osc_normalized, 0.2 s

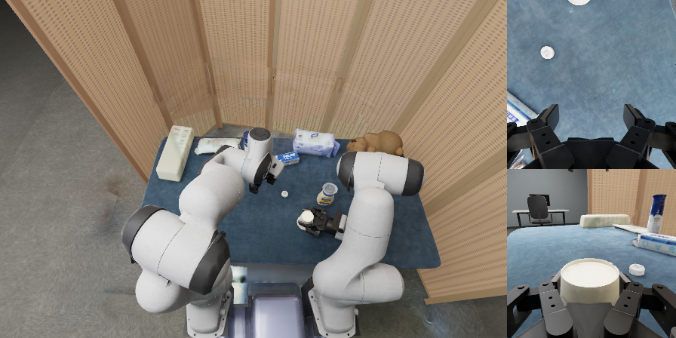R 318 -163 60, 41 91 -12, 91 -41 0, 55. L 402 31 221, -1 0 -100, -86 51 0, 75. Camera -128 38 1174, 54 2 -84, 0 -100 -2

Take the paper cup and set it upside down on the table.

[-0.002, 0.001, 0.004, 0.000, 0.000, 0.000, -1.00, 0.064, -0.151, -0.091, 0.006, -0.002, 0.006, -0.51]
